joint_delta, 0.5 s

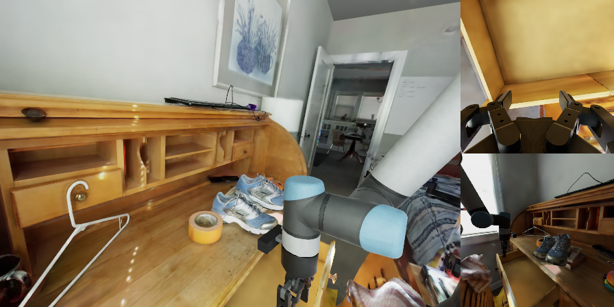R joints -189 -80 150 -152 -90 -1, 291 85 144, -14 1 -99, -15 -99 1, 71. Camera 258 460 571, 55 -80 -24, -81 -58 10

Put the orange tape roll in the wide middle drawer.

R496446479559510572489
